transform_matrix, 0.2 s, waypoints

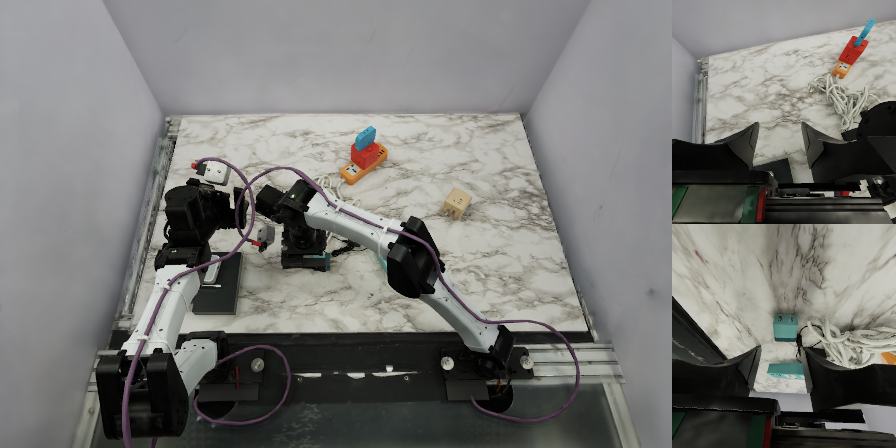R 252 74 63, 0 1 -100, 100 1 0, 65. L 339 276 183, 91 -22 -35, -24 -97 0, 68. Camera -168 41 960, 49 -1 -87, -1 -100 0
right matrix: -0.014 1.000 -0.003 0.252 1.000 0.014 0.007 0.074 0.007 -0.003 -1.000 0.063; gripper: 0.065
left matrix: 0.338 -0.237 0.911 0.339 -0.086 -0.972 -0.220 0.276 0.937 -0.004 -0.349 0.183; gripper: 0.068

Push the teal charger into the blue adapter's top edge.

right matrix: -0.012 1.000 -0.008 0.252 1.000 0.012 0.001 0.073 0.001 -0.008 -1.000 0.061; gripper: 0.064
left matrix: 0.339 -0.239 0.910 0.339 -0.086 -0.971 -0.222 0.276 0.937 -0.003 -0.350 0.183
